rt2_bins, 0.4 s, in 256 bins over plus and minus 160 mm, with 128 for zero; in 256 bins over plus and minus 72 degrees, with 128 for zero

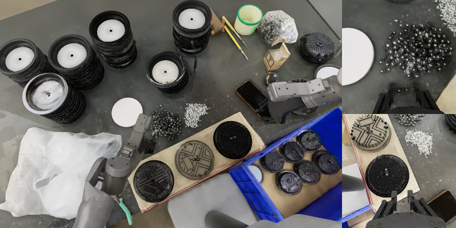R 354 -174 141, 17 57 -80, 96 -27 1, 20. L 458 175 16, 41 -41 -81, -71 -71 0, 33. Camera 267 159 790, 30 -12 -95, -41 -91 -1

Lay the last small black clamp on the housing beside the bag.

0 128 128 128 128 128 128 184 127 129 127 128 128 128 255
